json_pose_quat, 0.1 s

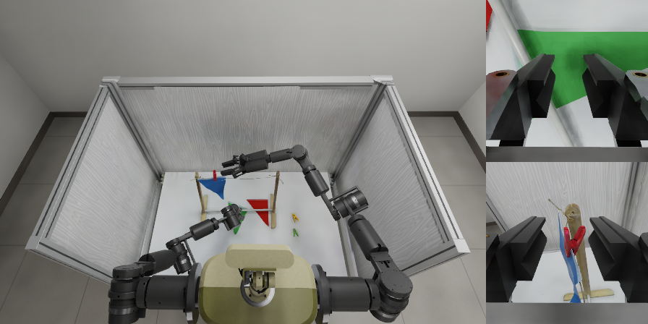R 529 132 515, -3 94 -35, 98 -3 -17, 37. L 493 84 44, 29 -12 -95, -87 38 -31, 24. Camera -124 26 1543, 56 2 -83, 1 -100 -1
{"right": {"position": [0.529, 0.132, 0.515], "rotation": [0.445, -0.623, -0.536, -0.356], "gripper": 0.037}, "left": {"position": [0.493, 0.084, 0.044], "rotation": [0.088, -0.543, 0.825, -0.131], "gripper": 0.024}}

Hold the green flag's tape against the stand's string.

{"right": {"gripper": 0.039}, "left": {"position": [0.492, 0.085, 0.038], "rotation": [0.088, -0.541, 0.826, -0.132], "gripper": 0.026}}
